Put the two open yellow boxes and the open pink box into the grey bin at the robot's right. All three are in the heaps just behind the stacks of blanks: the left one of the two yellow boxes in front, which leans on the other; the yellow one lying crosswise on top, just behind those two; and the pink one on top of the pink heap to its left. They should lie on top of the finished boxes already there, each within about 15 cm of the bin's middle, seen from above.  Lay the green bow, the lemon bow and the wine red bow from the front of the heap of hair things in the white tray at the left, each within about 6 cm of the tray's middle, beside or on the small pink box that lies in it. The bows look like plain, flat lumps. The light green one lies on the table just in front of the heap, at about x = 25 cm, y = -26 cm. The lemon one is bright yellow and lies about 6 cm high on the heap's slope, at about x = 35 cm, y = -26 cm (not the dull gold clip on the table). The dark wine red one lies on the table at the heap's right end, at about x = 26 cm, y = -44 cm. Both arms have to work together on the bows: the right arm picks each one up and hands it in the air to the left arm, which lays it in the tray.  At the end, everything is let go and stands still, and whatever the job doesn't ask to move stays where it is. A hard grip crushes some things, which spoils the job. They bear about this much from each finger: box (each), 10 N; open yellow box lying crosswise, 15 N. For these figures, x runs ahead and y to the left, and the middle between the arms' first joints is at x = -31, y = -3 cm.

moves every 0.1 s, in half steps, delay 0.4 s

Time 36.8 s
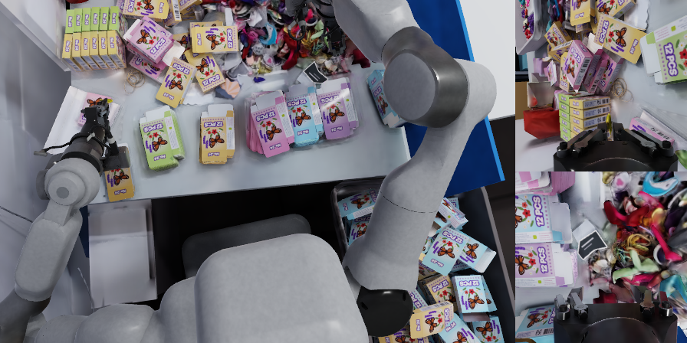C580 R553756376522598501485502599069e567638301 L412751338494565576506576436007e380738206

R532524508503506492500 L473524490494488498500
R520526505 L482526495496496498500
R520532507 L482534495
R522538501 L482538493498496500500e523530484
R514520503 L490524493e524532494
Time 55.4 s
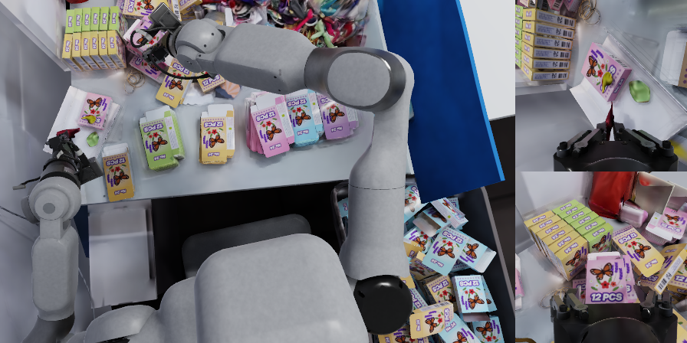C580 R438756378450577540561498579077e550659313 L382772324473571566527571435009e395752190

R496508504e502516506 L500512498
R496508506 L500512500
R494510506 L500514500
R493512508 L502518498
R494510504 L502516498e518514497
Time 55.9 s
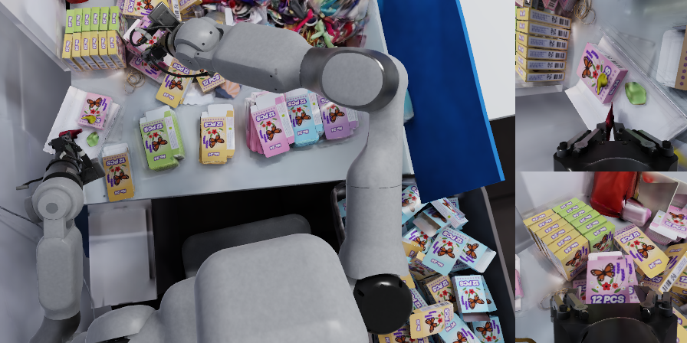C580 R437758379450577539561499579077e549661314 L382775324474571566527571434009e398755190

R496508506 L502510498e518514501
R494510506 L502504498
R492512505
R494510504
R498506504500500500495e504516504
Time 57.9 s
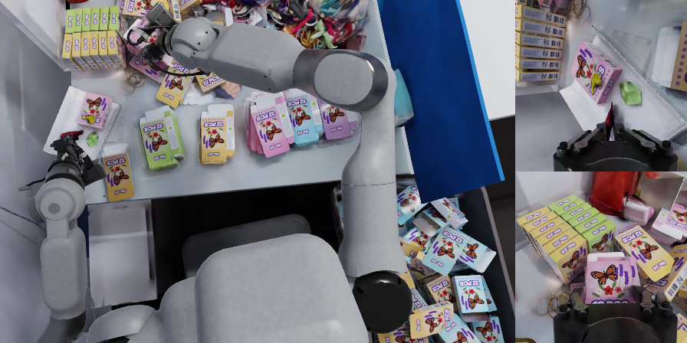C580 R434762381450577539561499579065e547666315 L382778324473571566527571434011e401757190

R544456467498498498500 L502492494
R545468459496496498500e542450477 L503488492
R551478457494496498500e542448475 L503486490
R559486458492498495500 L501484490
R559488456492498497500 L503478490
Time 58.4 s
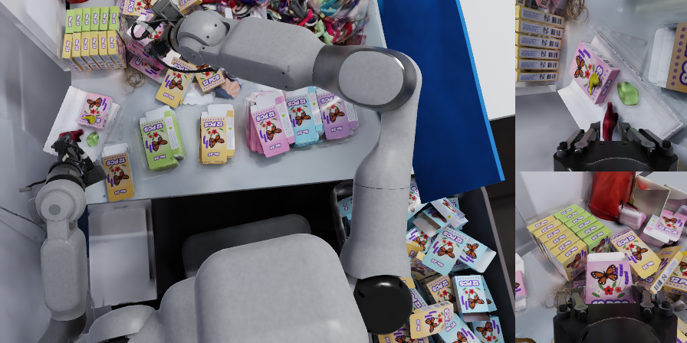C580 R441750377450578538561500579065e555658313 L383778323474571565527570434024e401757189

R557490454492498497500 L503472490
R559492454490498497500e532450464 L503468490
R555492454492496497500e525442460 L501462492
R563492460494498496500 L500456494
R561496456492498495500 L498452498
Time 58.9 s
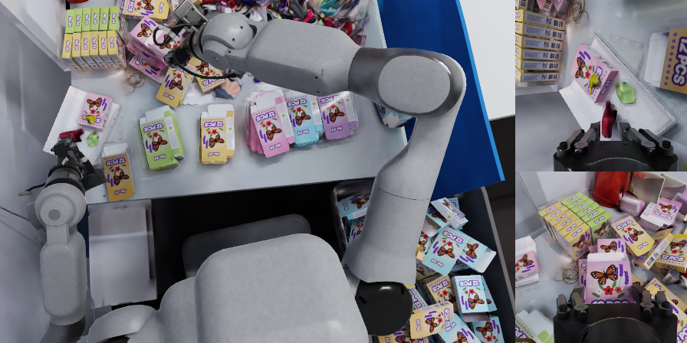C580 R454745367451581533559503580065e567648307 L384775320474571565527570434024e400756188

R557496456492498497500e531462462 L498468502
R557496454492500497500e525456456 L498484504
R561496458492500497500 L498494502e488488495
R559498456492500497500 L498494502e488488495
R559498456494500498500e527466454 L498496500
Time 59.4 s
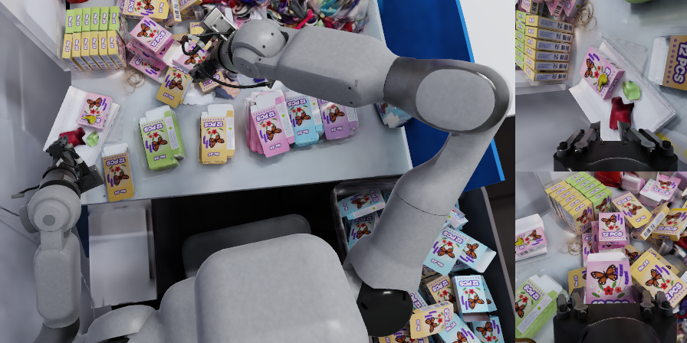C580 R469743356453584526558507581065e577639298 L385767318474571565527570434024e398754189

R557498452494500498500e517458449
R559498454492502497500
R559500452492502499500
R557500454494500500500e523474449
R555500452494500498500e512464445
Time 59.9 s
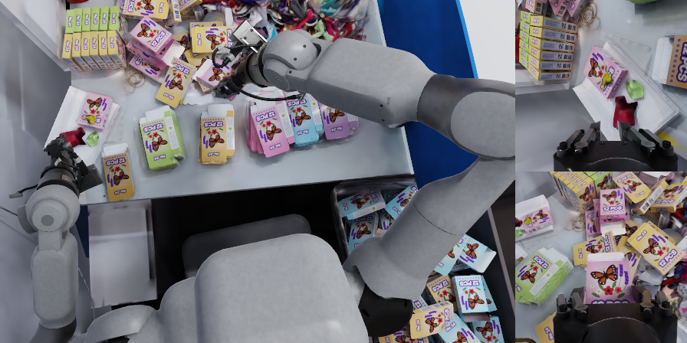C580 R484742345454586521558511581065e585631288 L384766318474571565527570434024e396753189

R559500454494502498500
R557500454494504500500
R555502452494504500500e514474443
R553500451494502500500e500464436
R559502454494502498500 Le492492495
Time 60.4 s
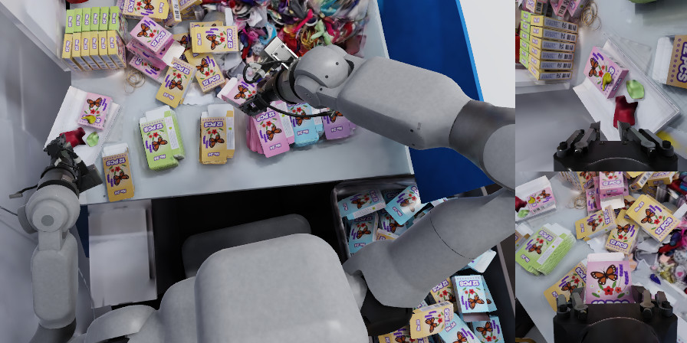C580 R499741334456588517559514579065e592625275 L384766318473571565527571434024e396753188

R557502454496504498500 Le492492495
R553500451496504500500e506478434
R551500451494504500500e489468431
R557502454494506498500
R557502452496506500500
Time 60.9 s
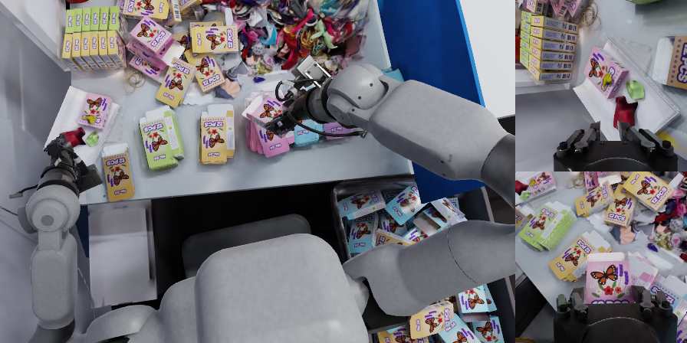C580 R513741323457589514562518577065e599621261 L384766318474571565527571434024e395752188

R554500449496504502500e489478429
R552500449496506502500e469468430
R557502452496508498500
R552502449496506500500
R552502449496506500500e474486434
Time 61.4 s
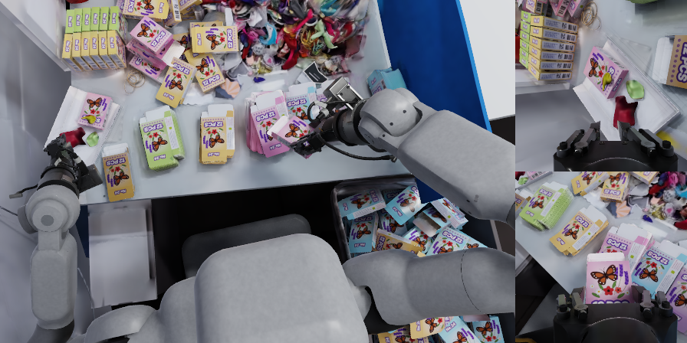C580 R527741311458590512565521574065e602618244 L384766318474571565527570434024e395752188

R552502449496506500500e460480435
R553502451496508498500
R551502451498508500500
R550502449498508502500
R548500449498508502500e466494442
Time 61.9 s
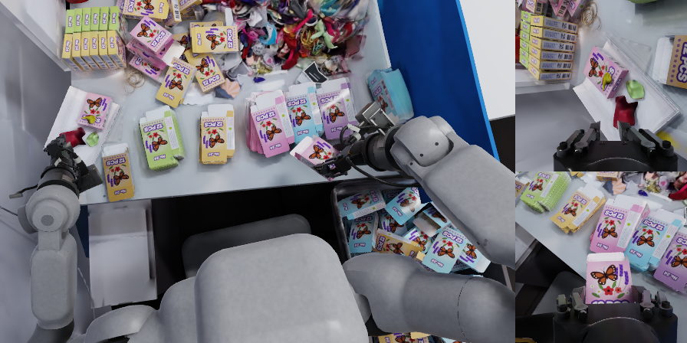C580 R541742299459590511568523570065e596613227 L384766318474571565527571434024e395752188

R549500451498508500500e462494445
R552504449498508500500
R547504451498508502500
R545504451498510500500
R548506449500510500500
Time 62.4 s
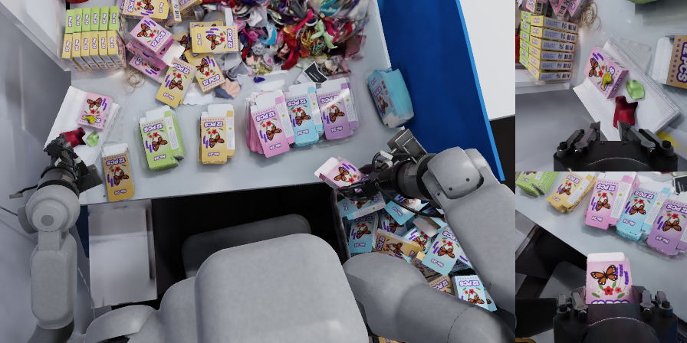C580 R554742286460591511572524565065e590612211 L384766318474571565527571434024e395752188

R546506449500510502500e486520441
R545508451500510502500e488524443
R545508451500510500500
R545510451500510500500
R544512449500510498500
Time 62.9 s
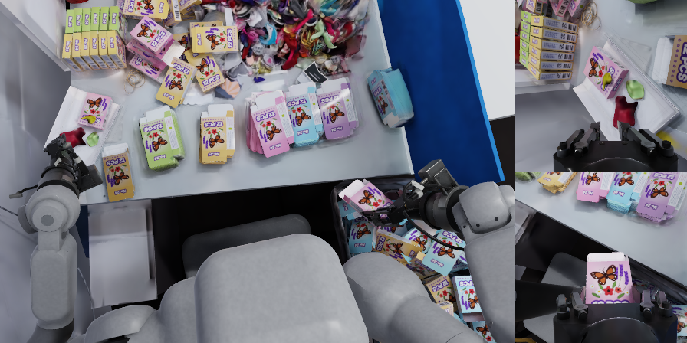C580 R566743274461591513576524560065e583613199 L384766318474571565527571434024e395752188

R544512447502510498500e475518456
R542512449502510500500e477518458
R541514451502512500500
R542516447502512498500
R542516447502510498500
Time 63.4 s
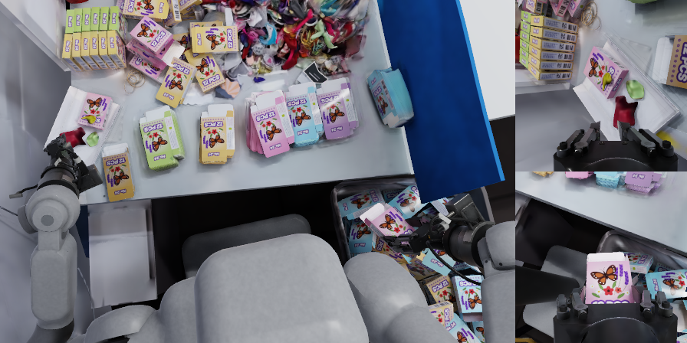C580 R579747259464592515581523554065e577617187 L384766318474571565527571434024e395752188

R540518447502510498500
R542518445502510496500e484496501
R540518445502510498500e487488511
R542520443500512496500
R544524443500512496500
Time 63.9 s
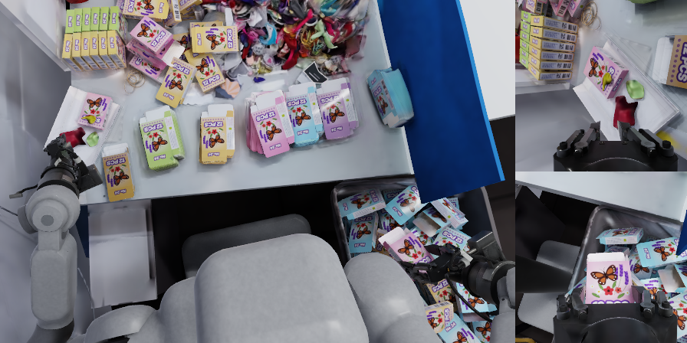C580 R590751245467592519585521548065e572621179 L384766318474571565527571434024e395752188

R542524447502510496500e511492513
R542526449504510496500e522486526
R540530443500510498500
R540532445500508498500
R539544459502508496500e547506513
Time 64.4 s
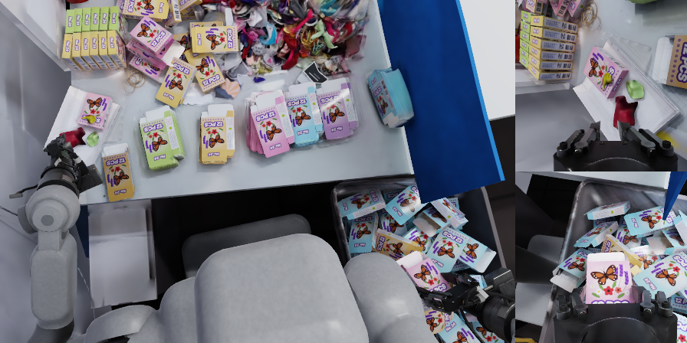C580 R599756232471593523589518541065e569621178 L384766318474571565527571434024e395752188

R536552466502508496500e561504524
R526550466498506498500
R519530479
R512526501e539506519
R511528511e548504527
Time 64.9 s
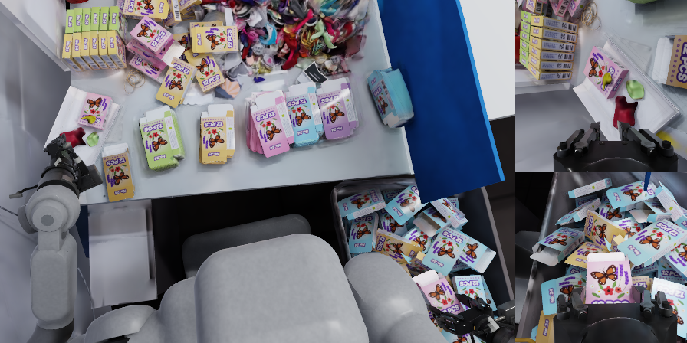C580 R610765220476593528593513535065e578622181 L384766318474571565527571434024e395752188

R505528510
R507522509
R505518510
R505514508
R506512506e521504511
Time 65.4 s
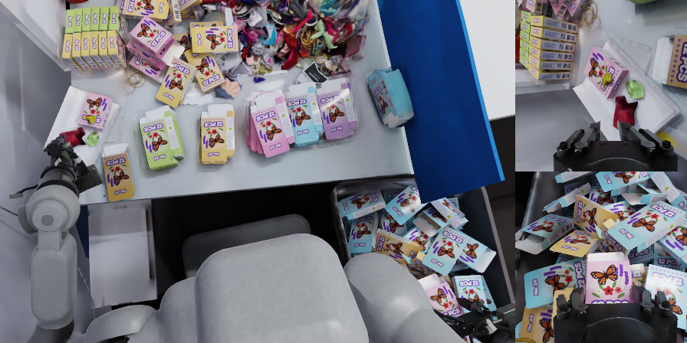C580 R614774218477593528593513533065e589624184 L384766318474571565527571434024e395752188

R506512506e521504511
R504514504
R504512504
R502506502
hold
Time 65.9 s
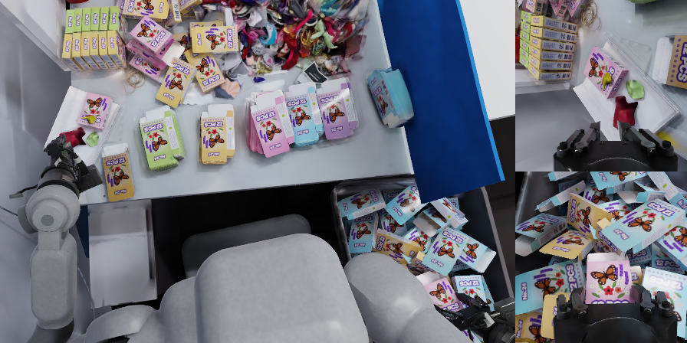C580 R615778221477593528593513533065e594627185 L384766318474571565527571434024e395752188

hold
hold
hold
hold
R498506502
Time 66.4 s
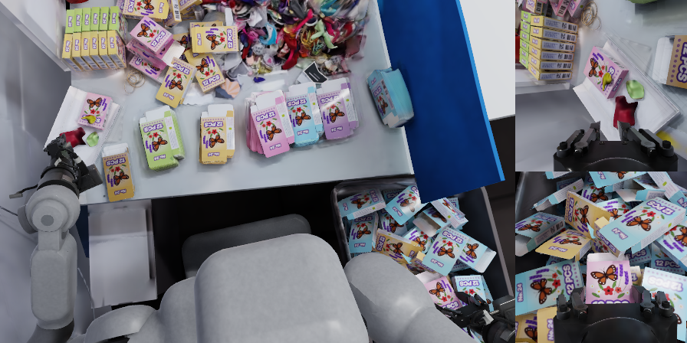C580 R615780221477593528593513533065e596628186 L384766318474571565527571434024e395752188

R496512504
R496512506
R495512508
R495508508
R495508508
R495510510
R495510508
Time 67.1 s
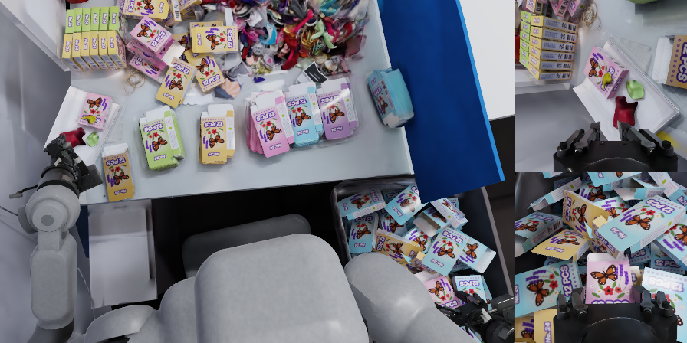C580 R616782222478593528594513532065e597629185 L384766318474571565527571434024e395752188

R495510508
R497510510
R497508508
R498508504
R498510502
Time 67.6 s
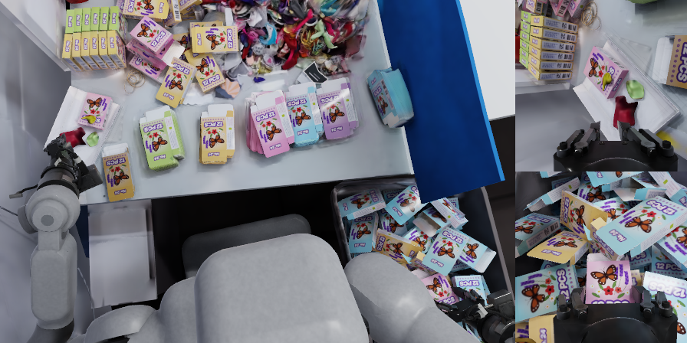C580 R615784224478593528594513533065e599630185 L384766318474571565527571434024e395752188

R498508500
R500500500
R500500500
hold
hold
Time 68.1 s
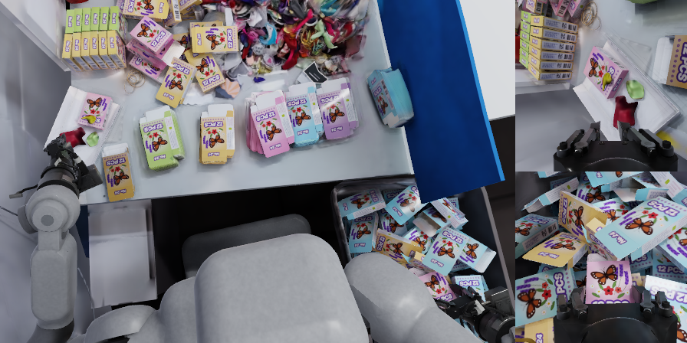C580 R615786225477593528594513533065e601632185 L384766318474571565527571434024e395752188

hold
R500500500500500500514
R500498500500500500514
R500496500500500500510
R502496498
R502456498
R502414498
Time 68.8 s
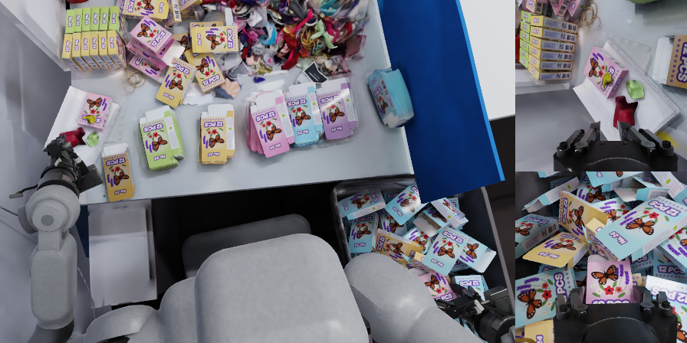C580 R615786225477593528594513533067e601632185 L384766318474571565527571434024e395752188

R486406523500496500500
R471414548500490500500
R451428567502484500500e450440563
R445440570502482500500e455444569
R442454562500482502500
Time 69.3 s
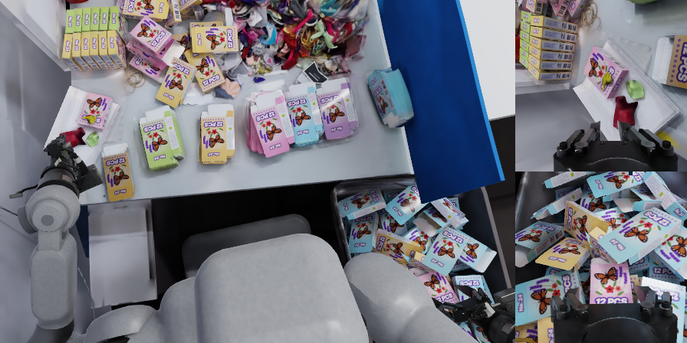C580 R615775226478593528594513533077e593625188 L384766318474571565527571434024e395752188

R448464555500482500500
R452470551502484500500
R452472551502484502500e471476542
R452472551502484500500e471474548
R453474547500484500500
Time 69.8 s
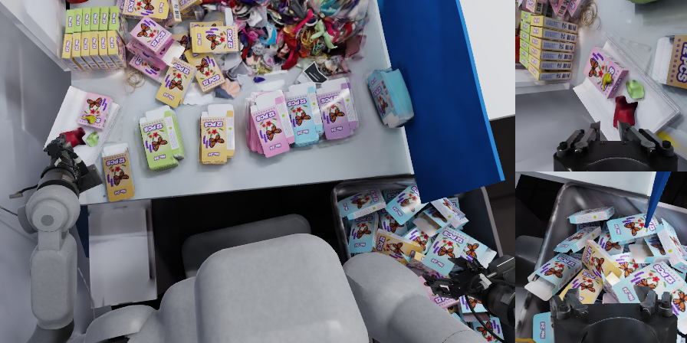C580 R605759242475593526589512545077e581612200 L384766318474571565527570434024e395752188

R451474549502484500500
R448476551502482500500
R449476549502482500500
R449478549502484500500
R451480549502484500500
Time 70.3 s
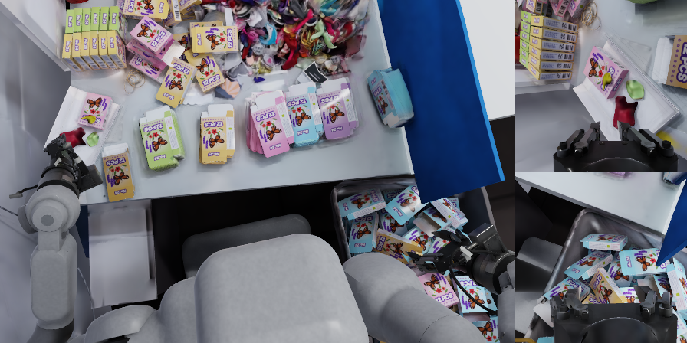C580 R595753254472593524583511555077e574607208 L384766318474571565527570434024e395752188

R449480547502482500500
R449482547502482498500
R449486549502484498500
R449488549502484498500e523508484
R451492549502484498500e543512481
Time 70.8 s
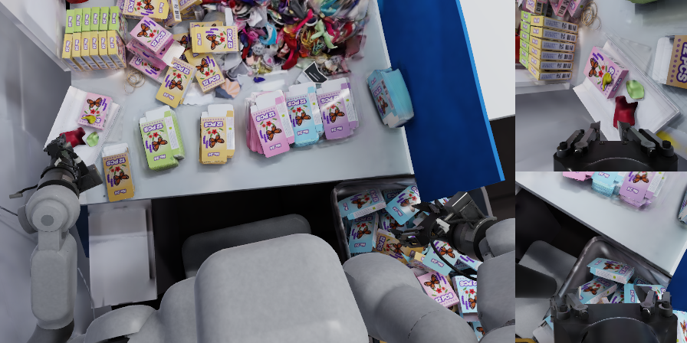C580 R582746269469592522573509568077e568605211 L384766318474571565527570434024e395752188

R448492557506482500500
R450494555504484500500
R454496555502484500500e550508527
R454498555504484500500e560512530
R454496559506484502500
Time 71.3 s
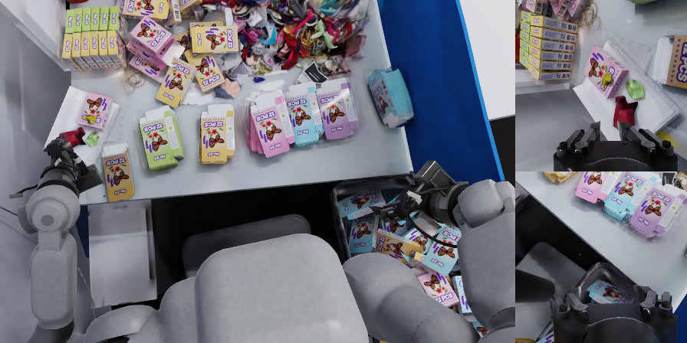C580 R570743282468593520563506577077e572606211 L384766318474571565527570434024e395752188

R456500557504484502500
R456502559504484502500
R456504557504484502500
R456504557504486500500
R456504557504486500500
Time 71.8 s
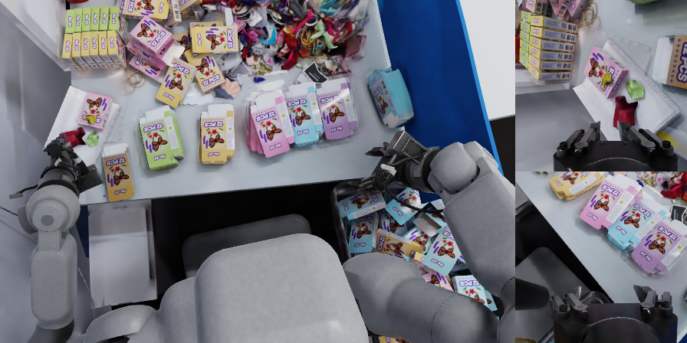C580 R558743296465592518552503585077e582607220 L384766318474571565527570434024e395752188

R456504557504486502500e520514565
R458504559504486502500e520516565
R456504559506486502500
R456504559506486502500
R456506557504486502500
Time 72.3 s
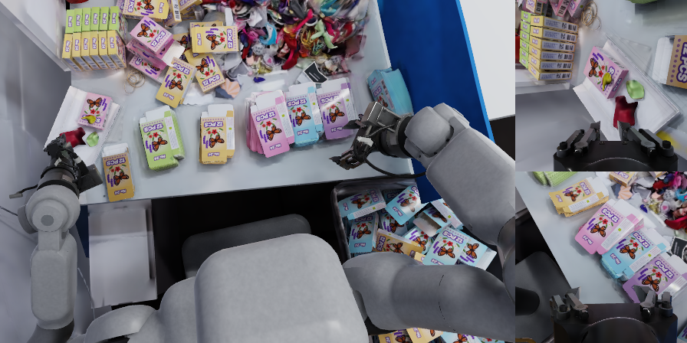C580 R547744310462591516540501591077e587608237 L384766318474571565527570434024e395752188

R456506559504488502500
R456506559506488502500
R454506559506488502500
R454506559504486502500
R456506559504486502500
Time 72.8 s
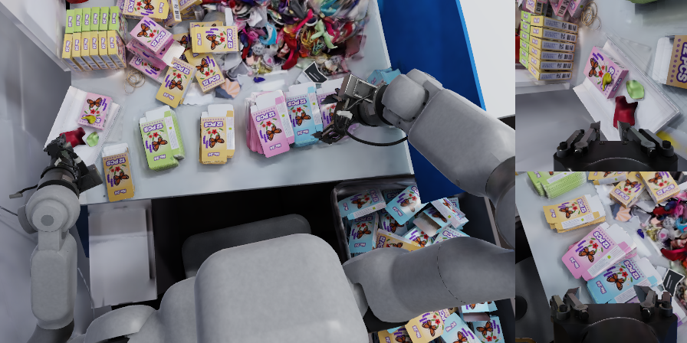C580 R536745325458590515529498596077e588612254 L384766318474571565527570434024e395752188

R456506557506488502500
R454506557506488502500
R454508557506488500500
R456508557504488500500
R454508555504486502500
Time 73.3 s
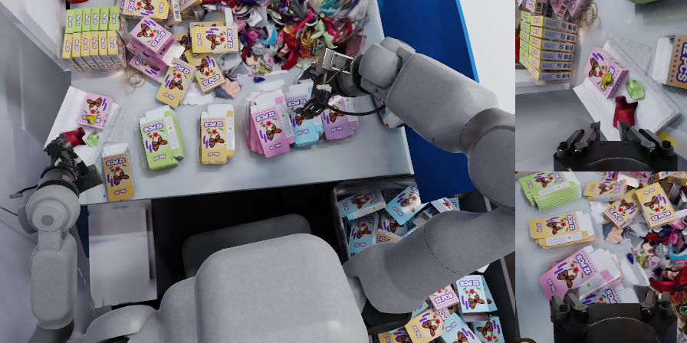C580 R524747340454588514519494598077e584617270 L384766318474571565527570434024e395752188

R456508557506488502500
R454508557506488502500
R452508555506488502500
R454508557506488500500
R454510555504488500500
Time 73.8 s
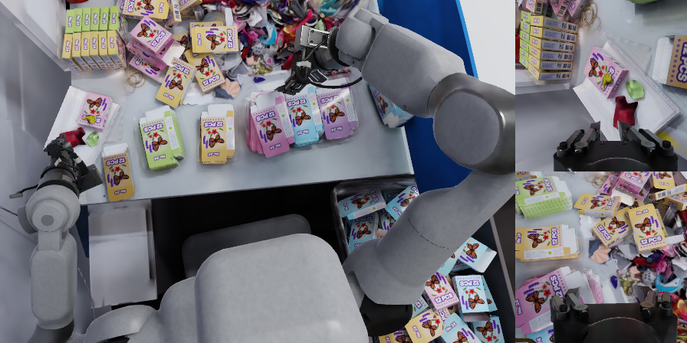C580 R513749354452587513508490599077e577623283 L384766318474571565527570434024e395752188

R452510557504490502500
R454510557506490502500
R452512555506488502500
R452514553504490500500e477548541
R457514547504492500500e483548537
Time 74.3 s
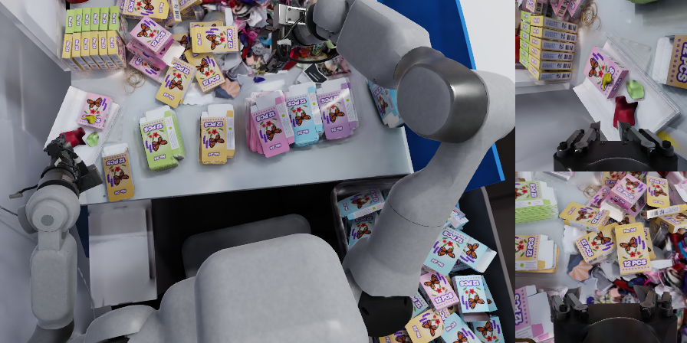C580 R501751368449585512499485599077e568631294 L384766318474571565527570434024e395752188

R468506532504494502500
R477514518
R477522510
R478524507500496500500
R481518509e501526514
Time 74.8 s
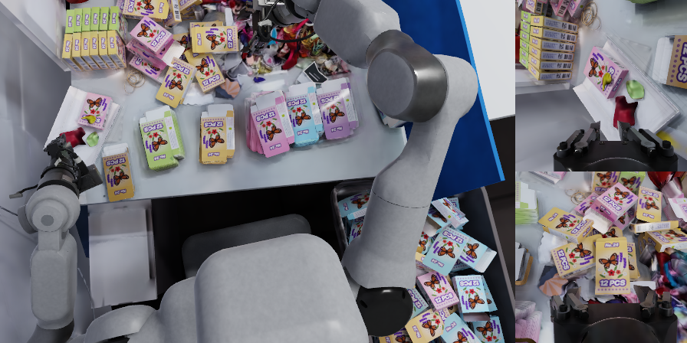C580 R491755380448584512492482598077e562640303 L384766318474571565527570434024e395752188

R485512507e507524513
R488510503
R488510503
R490512503
R488510503
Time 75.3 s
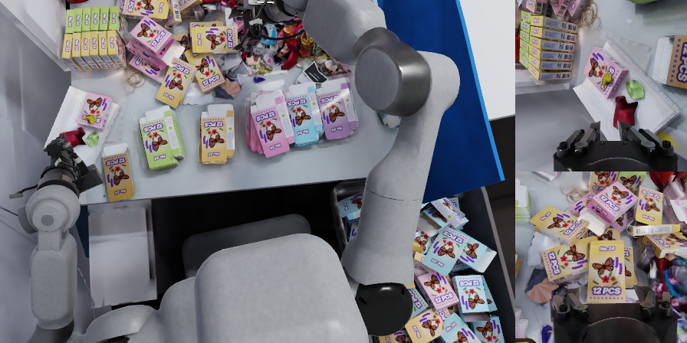C580 R486759384447584511489480597077e559646307 L384766318474571565527570434024e395752188

R490508503e505516508
R492504501e510514507
hold
hold
hold
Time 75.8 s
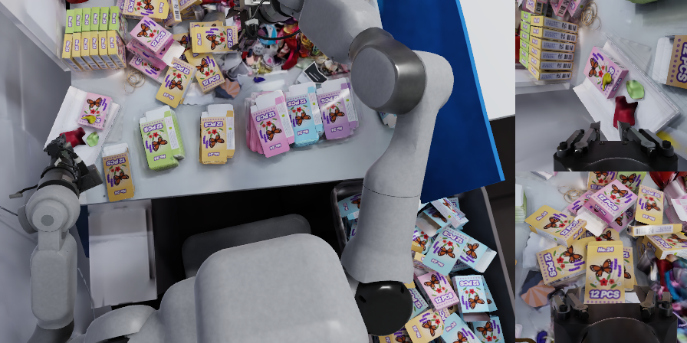C580 R484762385447584511489480597077e559649309 L384766318474571565527570434024e395752188

hold
R498506498500498500500
R494510500
R492514499498498500500
R492508499
R492508499
R490510499e506518506
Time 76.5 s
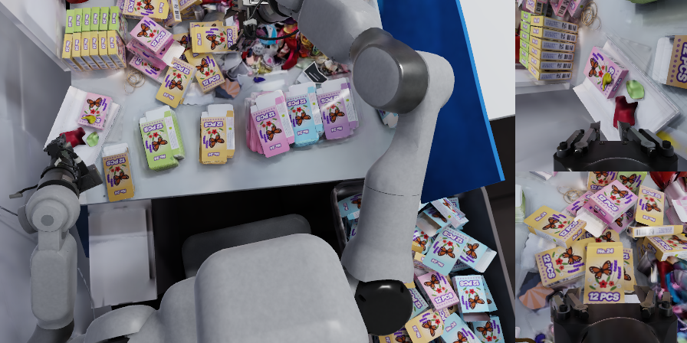C580 R483763386447584511489480597077e560651310 L384766318474571565527570434024e395752188

R490514497496500500500e507522509
R494508500
R494508502
R492510501
R490514499
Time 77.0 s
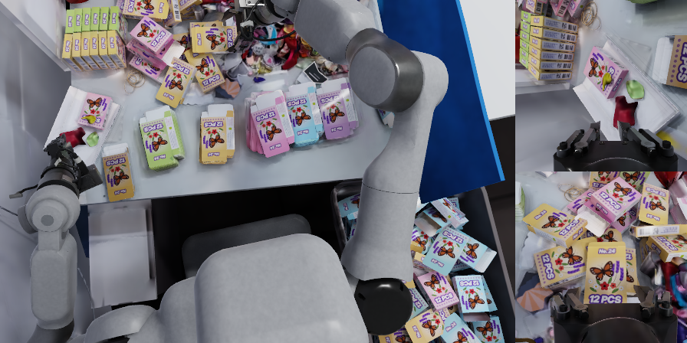C580 R481766385447584509488482598077e559654311 L384766318474571565527570434024e395752188

R492510499
R492510499e506514504
R490510501e508518507
R490512501
R494508502
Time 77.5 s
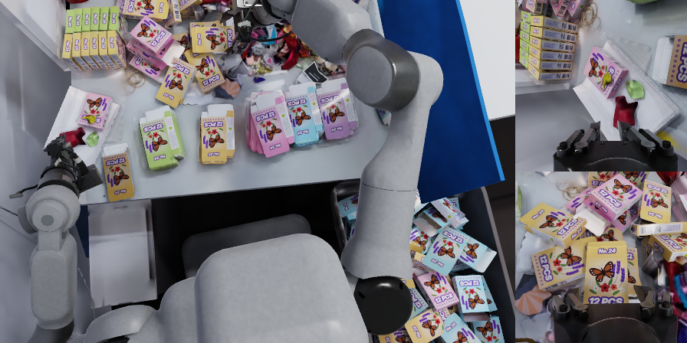C580 R480768386447584509489483598077e559657312 L384766318474571565527570434024e395752188

R496506502500498500495
R496502500500498500495
R496502498500500500495
R498500498500500500495
R498500498500500500495
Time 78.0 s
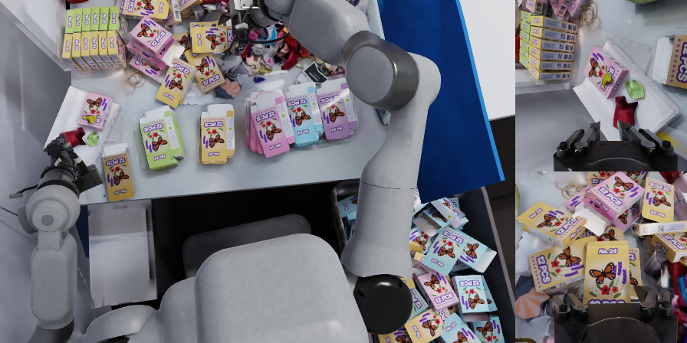C580 R478771386447584509489483598077e559660313 L384766318474571565527570434024e395752188

R498500498500500500495
R498500498500500500495
hold
hold
hold
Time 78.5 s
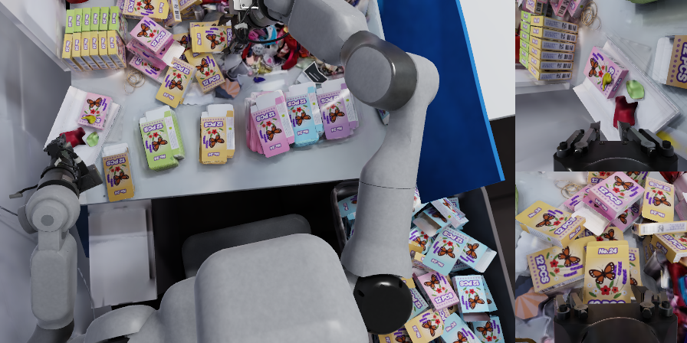C580 R478771386447584509488483598069e559661314 L384766318474571565527570434024e395752188

R506468496500500500495
R513436493500500500508
R532424472500498500500
R546434447
R549464431496496498500
R539484430496494498500
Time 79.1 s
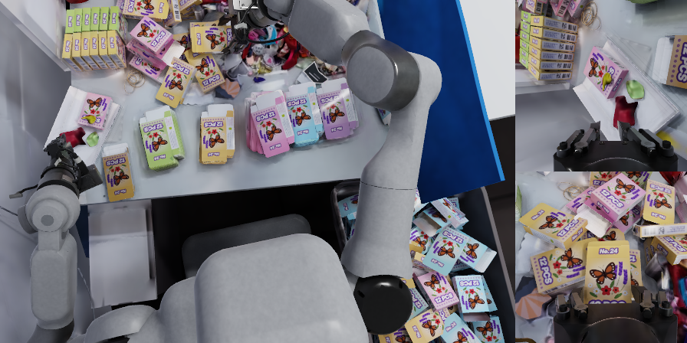C580 R478768385447585509488483598067e560658312 L384766318474571565527570434024e395752188

R534496434496494498500
R534496436498494498500
R536498434498494498500
R534500434496494500500
R534500436494494500500
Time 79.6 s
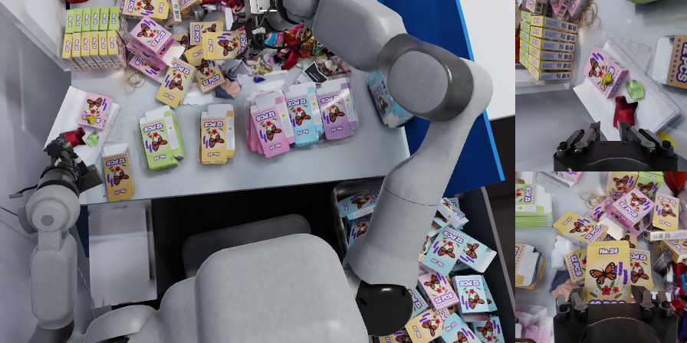C580 R487756374448585507486484598067e571646305 L384766318474571565527570434024e395752188

R534500434496494498500
R532500436496494498500
R532502434496494498500
R535502432496494498500
R532502436496494500500
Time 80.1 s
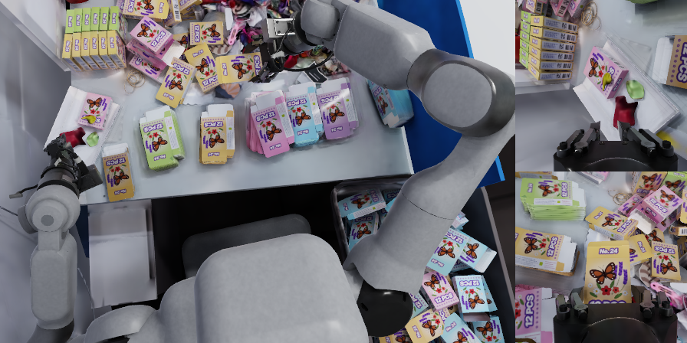C580 R497755357449586502480486597067e582639297 L384766318474571565527570434024e395752188

R532502436494494500500
R534504434494494498500e524484468
R532502434496494498500e522484467
R532504434496494498500
R535504432494494500500
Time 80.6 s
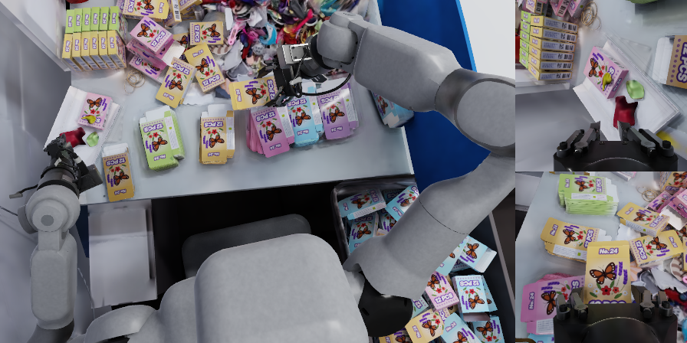C580 R505755342450587497475490596067e591635289 L384766318474571565527570434024e395752188

R532502434494494500500
R532502436494494498500
R533504432494494498500
R532504434494494498500
R530504434494494500500
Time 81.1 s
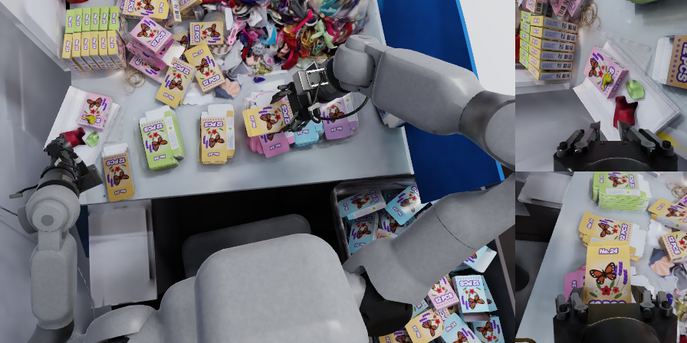C580 R514756326452587491470494595067e598633281 L384766318474571565527570434024e395752188

R532504434494494500500
R532506434494496498500e516490465
R530508436494496498500e510488467
R532510434494494498500
R532510436494494498500
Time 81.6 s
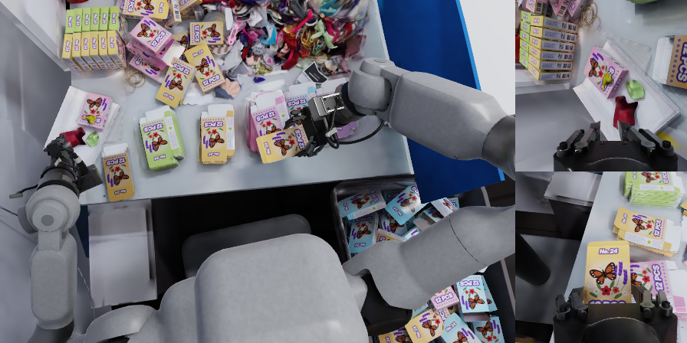C580 R522756310454588485465498594067e605631272 L384766318474571565527570434024e395752188

R532510436494496498500
R532514434492496497500
R530514436492496497500
R532516438494496498500
R532516436494496498500
